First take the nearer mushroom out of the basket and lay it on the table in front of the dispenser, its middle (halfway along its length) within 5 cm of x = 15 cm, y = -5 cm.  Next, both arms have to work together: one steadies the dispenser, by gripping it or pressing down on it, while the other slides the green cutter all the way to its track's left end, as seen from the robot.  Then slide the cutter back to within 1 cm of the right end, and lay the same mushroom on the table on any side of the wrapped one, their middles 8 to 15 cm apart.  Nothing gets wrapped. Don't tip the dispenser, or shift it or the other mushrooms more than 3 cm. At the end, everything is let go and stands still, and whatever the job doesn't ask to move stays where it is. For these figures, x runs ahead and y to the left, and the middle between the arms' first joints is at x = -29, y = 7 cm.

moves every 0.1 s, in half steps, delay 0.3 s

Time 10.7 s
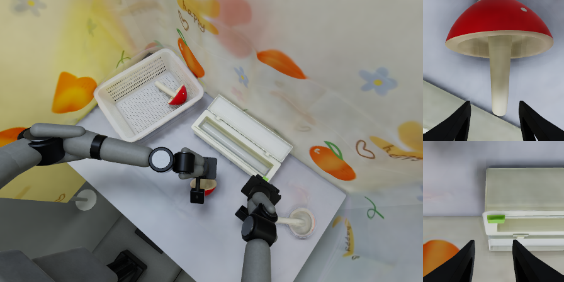C574 R545700273536581546421500562035e507612181 L495708285511599510401510509046e399639287

L498502497
hold
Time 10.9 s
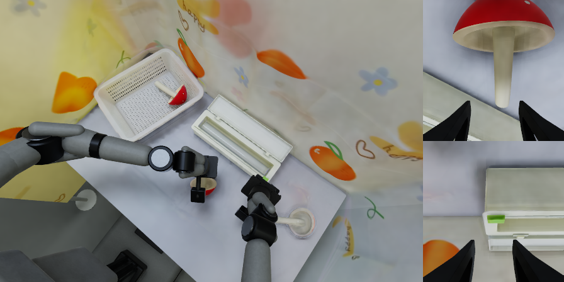C574 R545700273536581546421500562035e507612181 L495706286511599511401510509046e399638287

hold
hold
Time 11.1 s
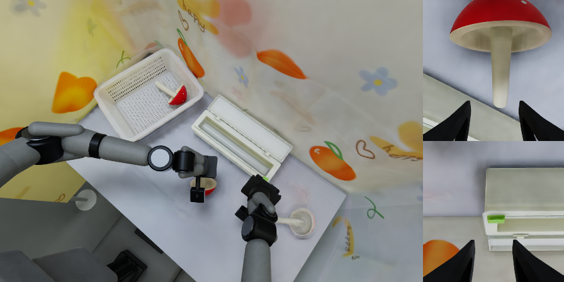C574 R545700273536581546421500562035e507612181 L495707286511599511401510508046e399638287

hold
L512494519496490495500e503498500
L534482577487458483500e507492502
L552464659478418464500e511484504
L541454721475392454500e512478506
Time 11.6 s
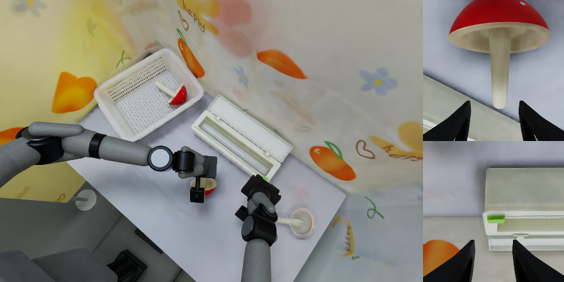C574 R545700273536581546421500562035e507612181 L495707285511599509401510507046e400639287

L508454736476386456500e512474506
L478466704480400465500e512478506
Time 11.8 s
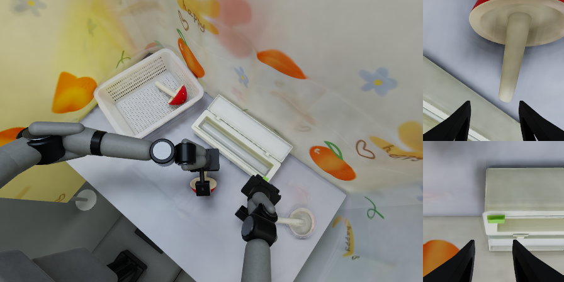C574 R545700273536581546421500562035e507612181 L499705294517598505402517488046e400638287

L477482627489436479500e511486501
L492492549495474491500e507494500
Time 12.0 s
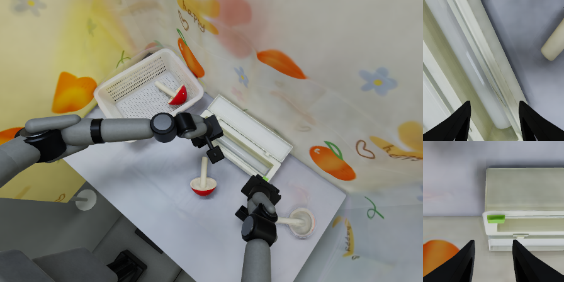C574 R545700273536581546421500562035e507612181 L502700317531595505419529449046e401636288

L507496502
L511496494
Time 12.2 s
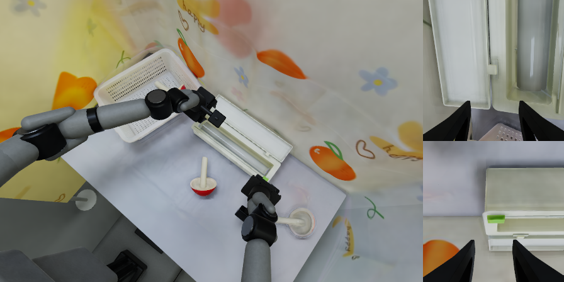C574 R545700273536581546421500562035e507612181 L497697340539591512447533422046e402634289

L506496501
L504496502
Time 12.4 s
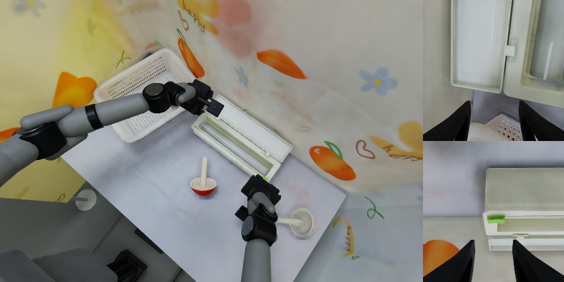C574 R545700273536581546421500562035e507612181 L497697340540591512449533421046e402634289

L504496502
L502498503
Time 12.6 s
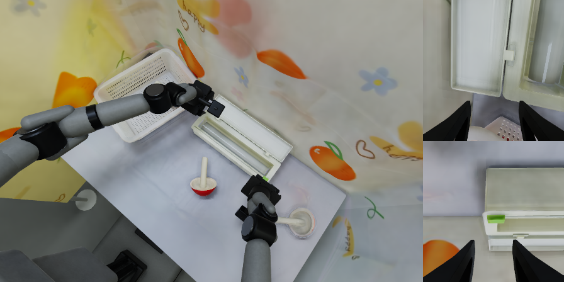C574 R545700273536581546421500562035e507612181 L498696340540591512449533421046e402634289

hold
hold
hold
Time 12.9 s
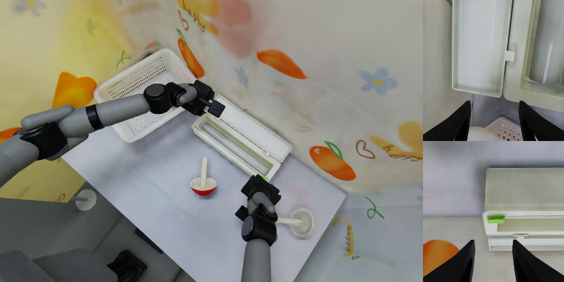C574 R545700273536581546421500562035e507612181 L498696340540591512449533421046e402634289

hold
R507512512 L502520509501500502508
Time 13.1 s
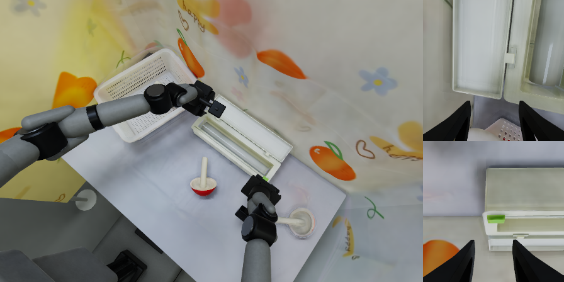C574 R545700273536581546421500562035e507612181 L499696340541591512449533421046e403634289

R513522520 L507536515501500502508
R506522518 L510530510500500500506
R498520514 L511528501
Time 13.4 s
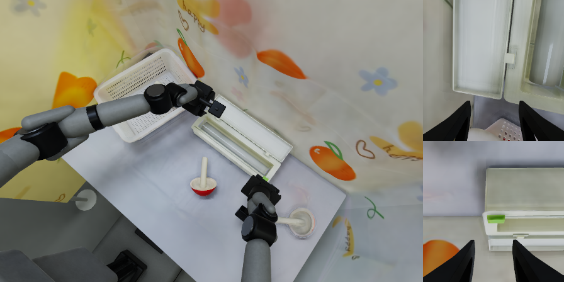C574 R546700273537581546422500562035e507612181 L499696340540591512449533421048e403634288

R501516512 L511522501
R503514510 L508524504
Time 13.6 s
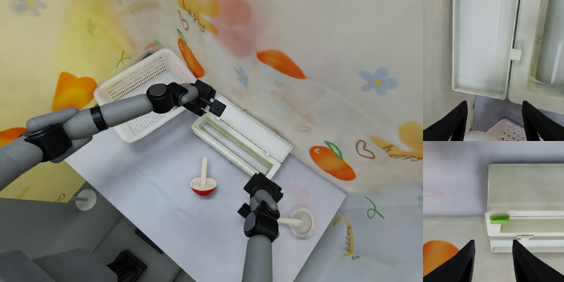C574 R548702275537581546422500562035e507614183 L499700342540591513449533420053e406634287

R499516506 L503522498
R498514504 L502516493
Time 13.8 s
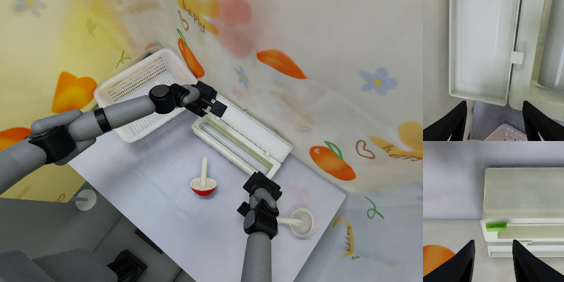C574 R548704277537581546422500562035e507616185 L500702343540591513450533420054e409635286

R500512503 L501512494
R500508503 L500508497
